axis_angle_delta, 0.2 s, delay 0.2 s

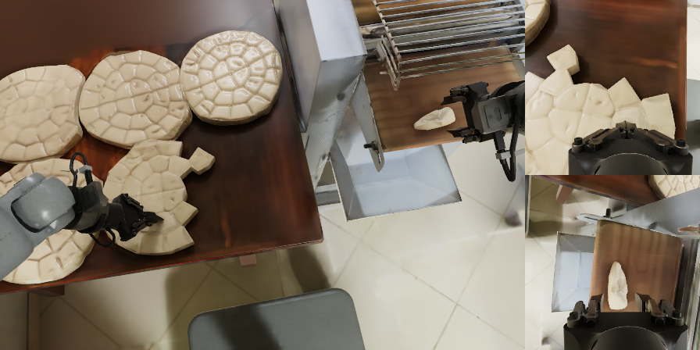R 464 -351 247, 43 0 -90, 90 12 43, 48. L 431 218 28, 9 -52 -85, -98 -17 0, 0. Camera 138 47 947, 36 -6 -93, -17 -98 0

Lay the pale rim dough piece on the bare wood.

right position: -1.9 3.5 0.4; rotation: 0.64 0.72 0.27 3.7; gripper: 4.9
